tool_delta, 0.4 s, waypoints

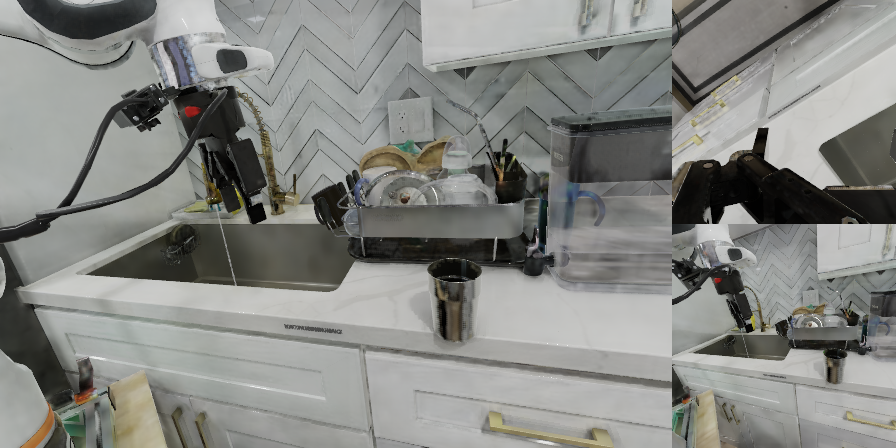R -141 131 446, 9 99 4, -59 2 81, 88. Camera 323, -4 33 94, 99 12 0

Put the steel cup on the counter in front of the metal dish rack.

R411389543512452534500
